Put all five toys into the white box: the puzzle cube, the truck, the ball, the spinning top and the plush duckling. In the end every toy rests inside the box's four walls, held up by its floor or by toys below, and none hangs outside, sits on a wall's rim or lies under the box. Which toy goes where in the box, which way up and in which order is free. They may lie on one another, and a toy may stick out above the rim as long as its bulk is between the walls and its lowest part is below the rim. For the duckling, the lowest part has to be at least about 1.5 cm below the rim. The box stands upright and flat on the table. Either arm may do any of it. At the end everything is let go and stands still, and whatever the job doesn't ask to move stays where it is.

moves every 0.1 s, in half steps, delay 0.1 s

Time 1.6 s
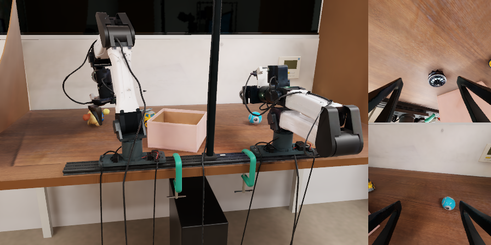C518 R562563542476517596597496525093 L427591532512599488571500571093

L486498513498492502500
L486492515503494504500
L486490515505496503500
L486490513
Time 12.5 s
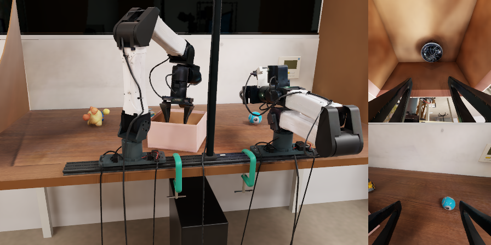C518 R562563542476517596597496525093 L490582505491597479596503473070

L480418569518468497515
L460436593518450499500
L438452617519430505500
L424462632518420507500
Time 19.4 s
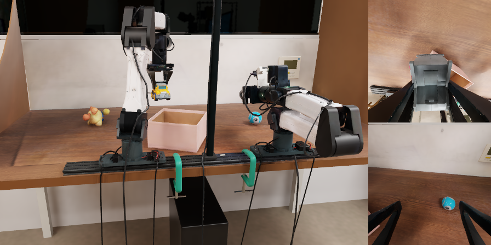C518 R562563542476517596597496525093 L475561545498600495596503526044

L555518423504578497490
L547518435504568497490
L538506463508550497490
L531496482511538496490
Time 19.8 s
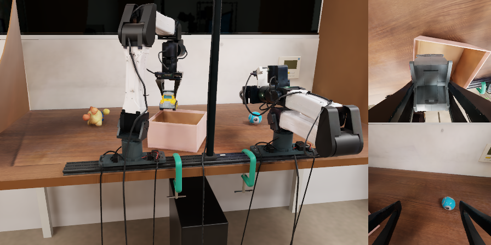C518 R562563542476517596597496525093 L484567532497600493599502486044

L520484496511522494490
L510480498509512496490
L506478499509506496490
L506478499509504496490
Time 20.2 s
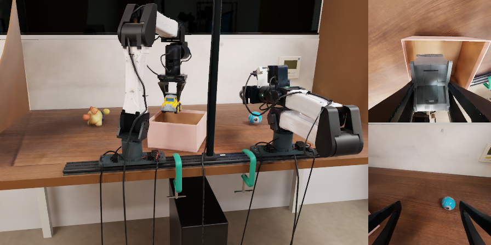C518 R562563542476517596597496525093 L486568530497600494597502476044

L506478501509504496490
L506478501509504496490
L504482501508504497490
L502488502
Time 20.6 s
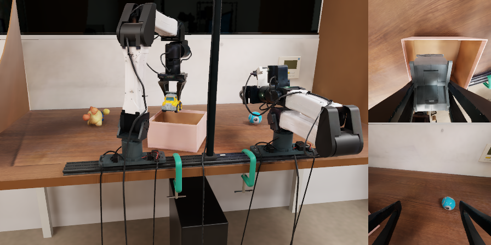C518 R562563542476517596597496525093 L486567530498600497597501474044

L503494504
L503496504
L503496504
L503496504
L501496504
L501496504
L501496504
L501496504
L501498504
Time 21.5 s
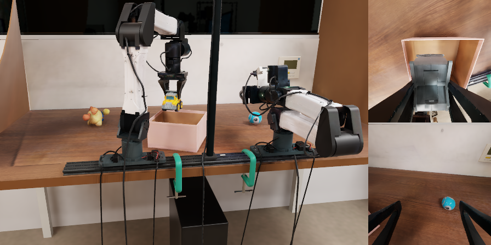C518 R562563542476517596597496525093 L487566530498600498596501473044

hold
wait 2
L495530495496500503490
L490558488491502504490
L486588480489504506490
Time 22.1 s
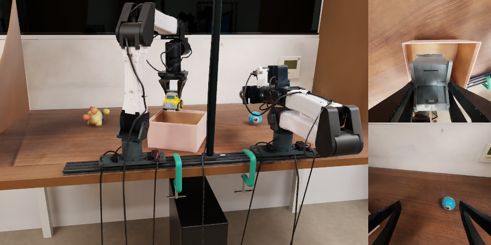C518 R562563542476517596597496525093 L487567531499600500596501473044

L485602476487504506490
L488606480489502504490
L486608480487500504490
L485604476485500507490
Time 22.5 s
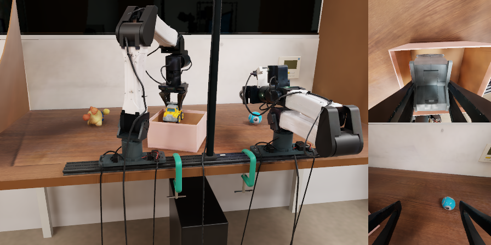C518 R562563542476517596597496525093 L488579532500600502596501471044

L485598474483500507490
L489572484489498504490
L493550493494498503490
L492534491494498503490
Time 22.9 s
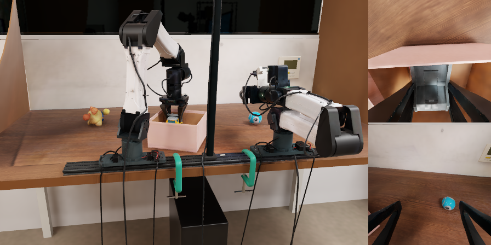C518 R562563542476517596597496525093 L488590532500600501595501470044

L489530486492498503490
L486528480491498504490
L486528480489498504490
L486528480489498504518
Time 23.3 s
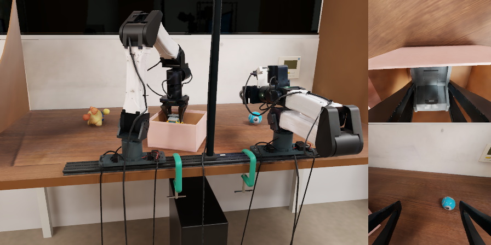C518 R562563542476517596597496525093 L489591534501600503596500470044

L486528480489498504518
L489524482491498504516
L494516487494500503500
L497508494
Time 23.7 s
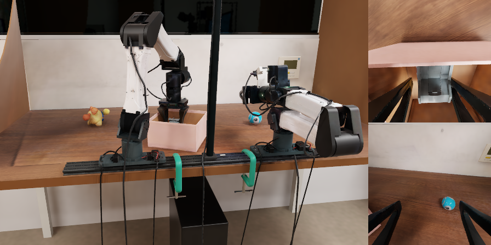C518 R562563542476517596597496525093 L487593532499600499596501471060

L498504498
L500502498
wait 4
R510490498498500500500 L504470509504500497500
R518478497494500503500 L508442519508500497500
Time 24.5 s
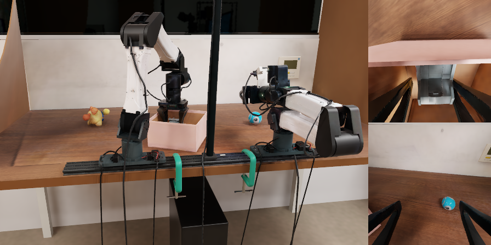C518 R562563542477517596597496524093 L487594531498600498596501471060

R536484496481502506500 L510404521509500496500
R544490494471498507500 L511376526513500494500
R562510493453498511500 L501368528515498493533
R570518491444494514500 L491372530515496495533
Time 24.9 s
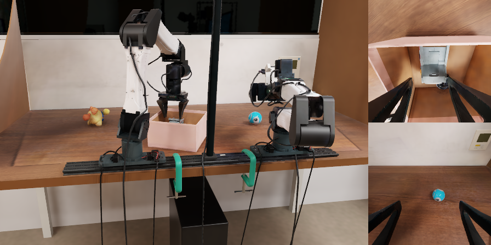C518 R574564542488533594599502512093 L486583531497600495596502471069

R580516492438494517500 L453398541514492497515
R588512494440494515500 L422418553514490499500
R603508497443502508500 L384440566513488504500
R617512497441510501500 L365454571512490508500
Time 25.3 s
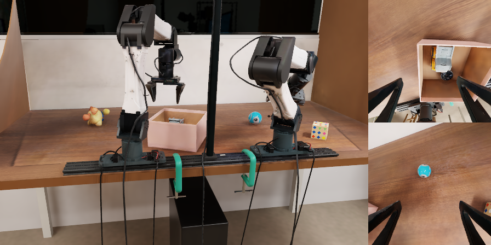C518 R591572539487570570598521497093 L477570537497600498598502478092

R629518493438520493500 L353474576508492511500
R640526487431528488500 L349488572504492511500
R639530481428534487500 L349494572504492511500
R636534475428538485500 L348496570504492511500
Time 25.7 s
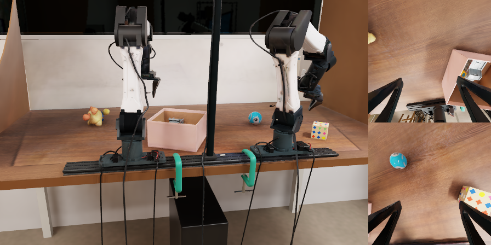C518 R610576539489591541595521479093 L452568549493600500599507490092

R617530475436538483500 L348502570504492513500
R603524473444536484500 L350508570504492513500
R572520471457528486500 L358516567502492512500
R549518469466522490500 L365522561502492512500
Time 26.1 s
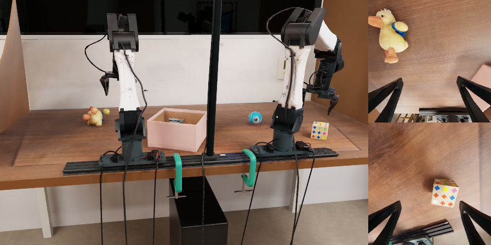C518 R627582538498599511591507460093 L426572560487599499599513499092

R528510473479516494500 L386524553504494509500
R521504484487510494500 L404524544503494508500
R515498491493508495500 L436516528501496504500
R511498494495506497500 L458512516498498502500
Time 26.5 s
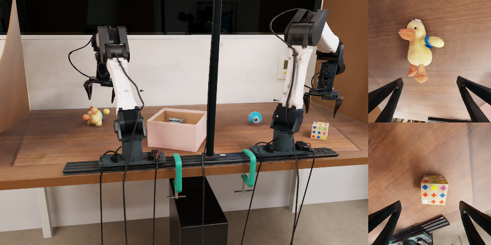C518 R630584535500600501589500454093 L407579568483599498599517504092

R509498494496504499500 L479502508
R508498497 L489492508
R508500497 L493486507
R506500497 L493486507
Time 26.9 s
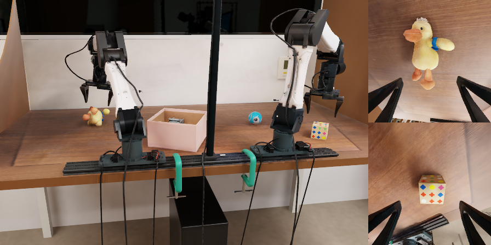C518 R631583535501600499588499453093 L403582569483599496598517504092

L493486507
L495488507
L495490505
L496496503
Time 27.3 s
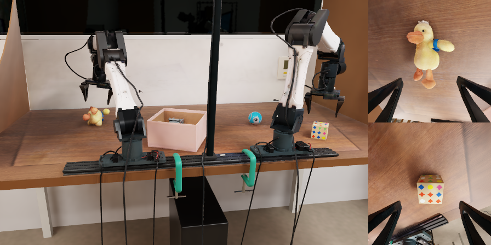C518 R632583534501600499588498452093 L403581569483598497598517505092

hold
hold
hold
hold
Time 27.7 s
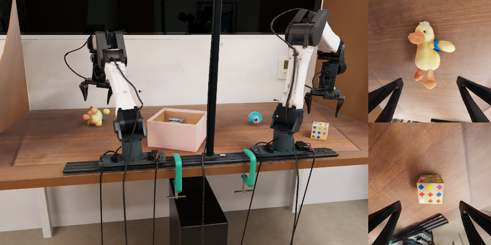C518 R632583534501600499588498452093 L403580570483598497598517505092

hold
R490522492498498502500
R483544483495498507500
R478570478493498507500
R482582479495496507500
R485574486497496505500
R490562490
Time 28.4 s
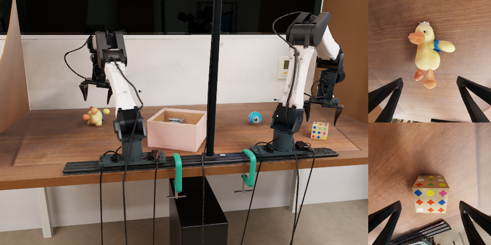C518 R631593533500600497587499452093 L403580570483598497598517505092

R496540499500496500500
R500528502502496498500
R498518500
R493516495
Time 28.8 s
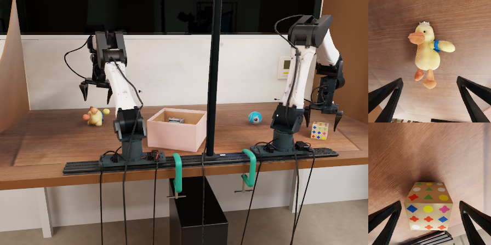C518 R632598534501600499587498452093 L403580570483598497598517505092

R488514492
R488514492
R488514492
R488514492
R491510494498496502460
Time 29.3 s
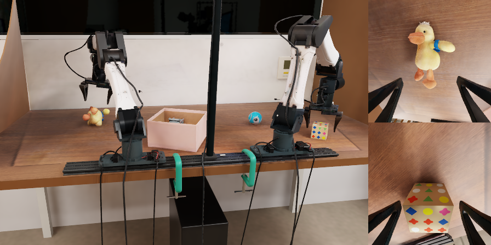C518 R632598533501600498587498452093 L403580570483598497598517505092

R495504497500496500460
R498502500500498500460
R498500500500498500460
R498500500500498500460
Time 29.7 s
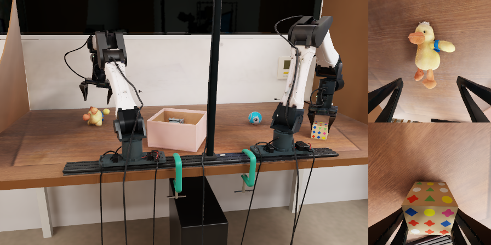C518 R631599533501600498588498453055 L403580570483598497598517505092

R500500500500498500460
R500500498
hold
hold
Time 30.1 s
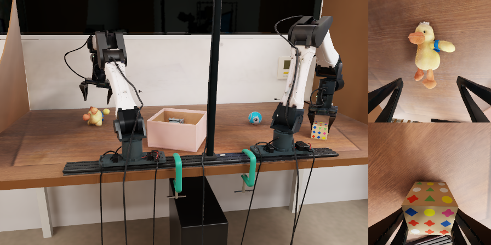C518 R631599533501600498588498453055 L403580570483598497598517505092

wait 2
R498478500
R496456501502500500490
R469426499504488497490
R448400503507476495490
R420374517514460489490
